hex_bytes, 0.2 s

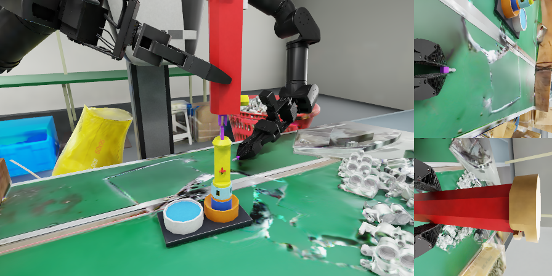R 31 57 480, 90 42 10, 12 -1 -99, 47. L 108 356 783, -73 50 -46, -54 0 84, 9. Camera 366, -1 34 94, 100 2 0

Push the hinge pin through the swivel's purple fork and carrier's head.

7D37FE813800800800A9E800800800800800800FFF
